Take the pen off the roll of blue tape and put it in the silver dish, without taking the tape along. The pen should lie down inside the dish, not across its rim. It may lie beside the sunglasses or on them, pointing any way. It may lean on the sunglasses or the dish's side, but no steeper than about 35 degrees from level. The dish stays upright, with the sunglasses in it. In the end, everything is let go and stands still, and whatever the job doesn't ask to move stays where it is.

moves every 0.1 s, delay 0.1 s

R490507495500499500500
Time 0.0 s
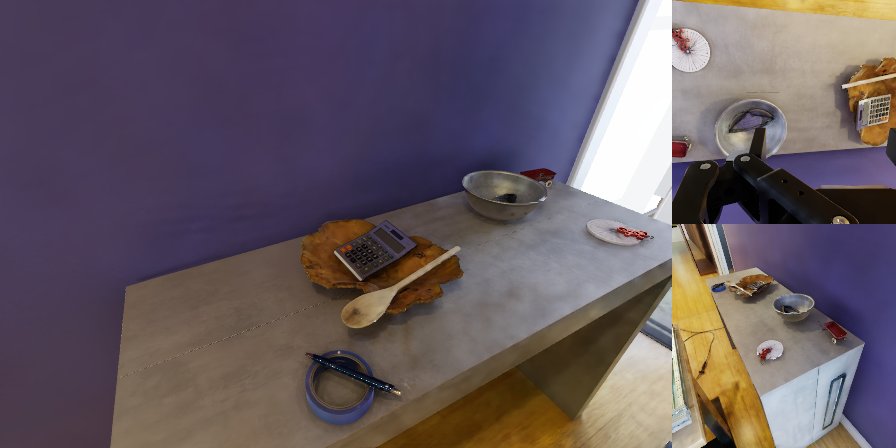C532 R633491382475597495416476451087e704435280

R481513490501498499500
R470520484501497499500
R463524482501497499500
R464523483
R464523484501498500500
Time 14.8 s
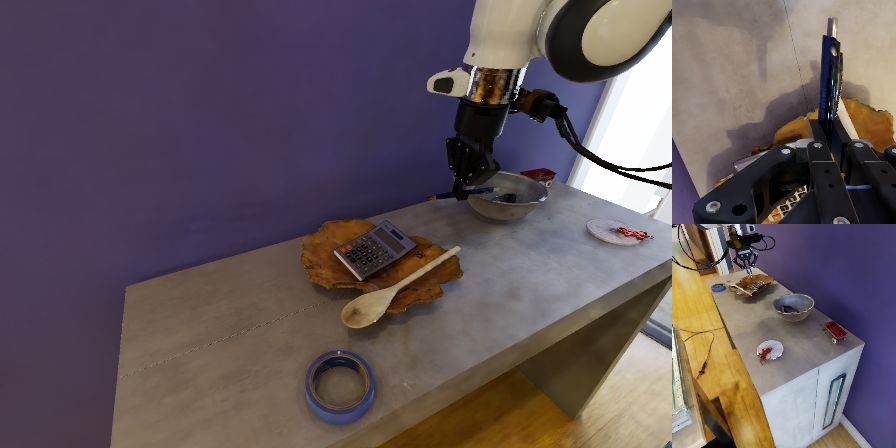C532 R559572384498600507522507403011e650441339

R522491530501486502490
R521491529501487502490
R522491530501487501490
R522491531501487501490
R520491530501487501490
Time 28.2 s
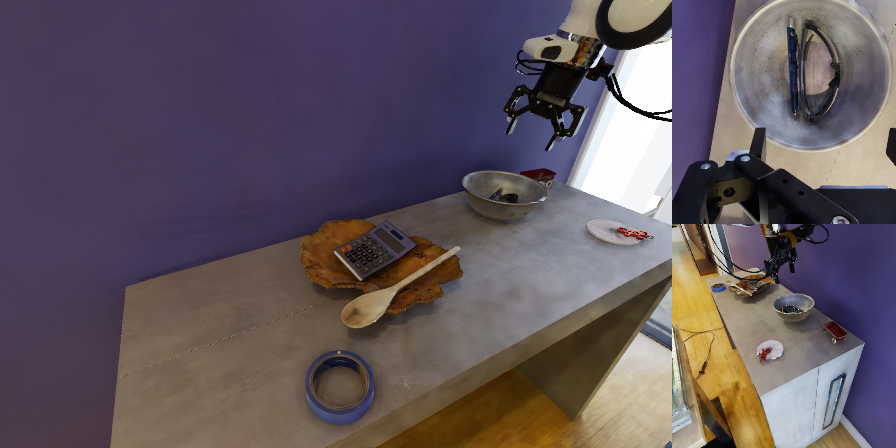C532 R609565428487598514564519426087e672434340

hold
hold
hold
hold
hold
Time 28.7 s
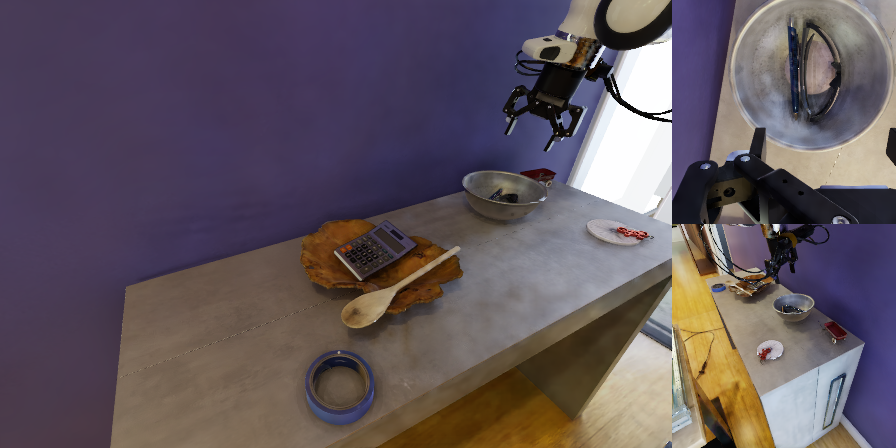C532 R609565428487598514564519426087e672435340

hold
hold
hold
hold
hold
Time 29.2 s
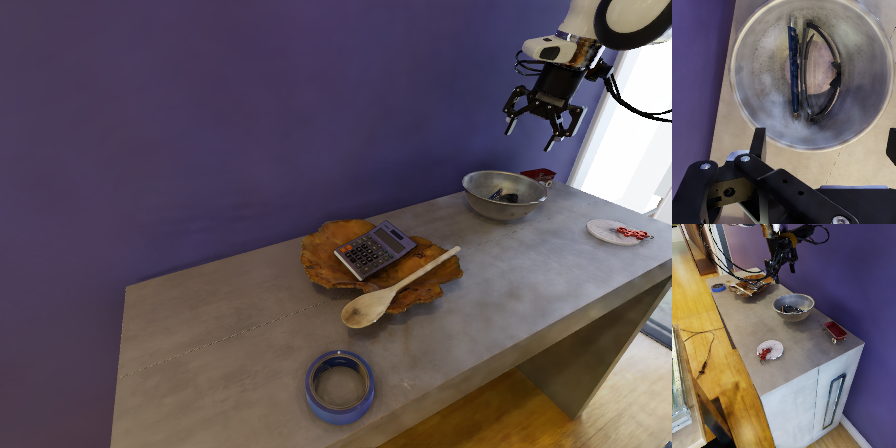C532 R609565428487598514564519426087e672435340

hold
hold
hold
hold
hold
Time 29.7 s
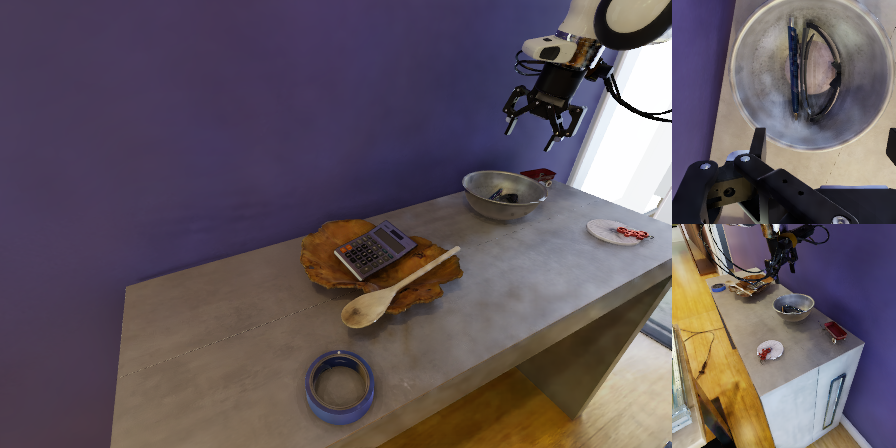C532 R609565428487598514564519426087e672435340

done
